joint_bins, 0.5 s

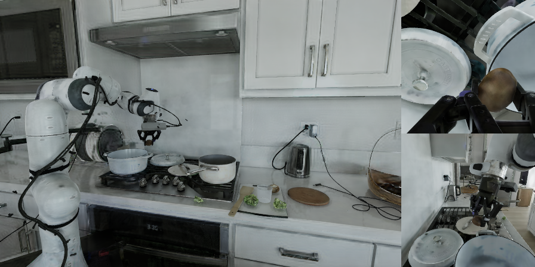R joints 13 1 23 -110 18 123 -53, 469 412 209, 3 35 -93, -98 17 3, 39. Camera 52 -815 476, 54 83 -16, 84 -55 -1

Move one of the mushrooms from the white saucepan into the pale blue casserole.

139 131 139 129 123 135 146 115
